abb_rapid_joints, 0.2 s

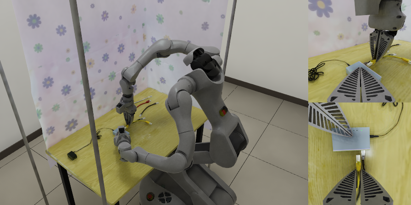R joints 52 9 -120 -76 91 -62 16, 435 87 28, 4 -2 -100, 100 -8 4, 8. L joints 91 26 -18 -117 -17 6 -45, 416 197 39, 69 -63 -35, -67 -74 0, 0. Camera -584 1223 1241, 48 -67 -56, -82 -58 0
T_ROB_R: MoveAbsJ [51.9,9.4,-120.3,-75.6,91.0,-62.4,15.5], vmax, fine, tool0;
T_ROB_R: g_MoveTo 8.0;
T_ROB_L: MoveAbsJ [91.1,26.1,-18.5,-116.6,-17.3,5.6,-44.6], vmax, fine, tool0;
T_ROB_L: g_MoveTo 0.0;

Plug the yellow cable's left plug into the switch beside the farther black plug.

T_ROB_R: MoveAbsJ [51.8,9.7,-120.3,-75.4,91.2,-62.3,15.4], vmax, fine, tool0;
T_ROB_R: g_MoveTo 0.0;
T_ROB_L: MoveAbsJ [91.4,26.3,-18.3,-116.7,-16.8,6.3,-44.3], vmax, fine, tool0;
